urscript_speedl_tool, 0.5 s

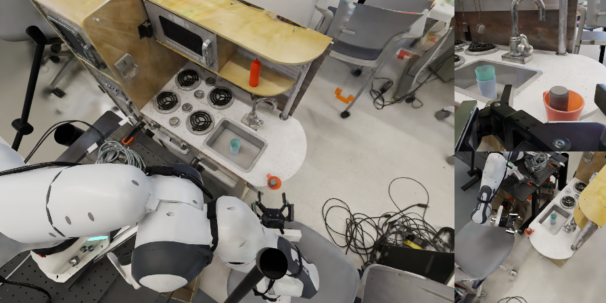R 165 804 169, 3 7 100, 100 4 -4, 88. Camera 888, 0 92 38, 100 0 0

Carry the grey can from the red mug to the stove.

speedl(in_tool([0.002, -0.001, 0.005, 0.01, -0.02, -0.01]), a=5)
rq_move(0)
